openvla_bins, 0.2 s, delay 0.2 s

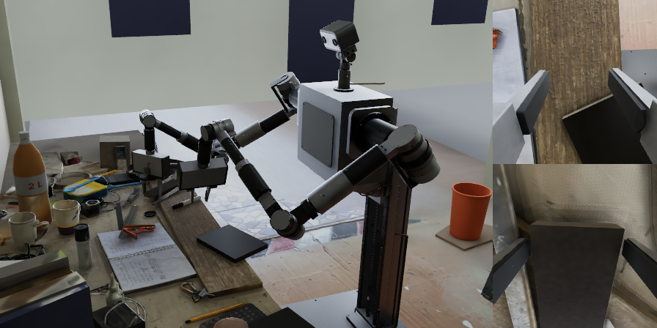R -372 113 2068, -2 95 32, -87 -18 47, 69. L -157 116 1741, -14 71 69, 94 -11 31, 43. Base. Camera 849, 0 -94 -34

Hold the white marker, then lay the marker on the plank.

129 126 128 129 128 126 199 128 128 128 128 128 128 136 128 128 128
